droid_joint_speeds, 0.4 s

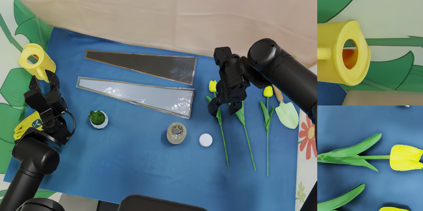R joints -101 -25 123 -68 -165 65 -47, 434 -163 71, -19 -6 -98, 31 -95 0, 51. L joints 26 35 10 -124 50 15 54, 440 484 90, 72 59 -38, 64 -77 1, 39. Camera 154 12 1011, 27 5 -96, 18 -98 0

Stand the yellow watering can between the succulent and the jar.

[0.00, 0.00, 0.00, 0.00, 0.00, 0.00, 0.00, 0.54, -0.02, 0.01, 0.00, 0.03, 0.00, 0.00, -0.01, 1.00]
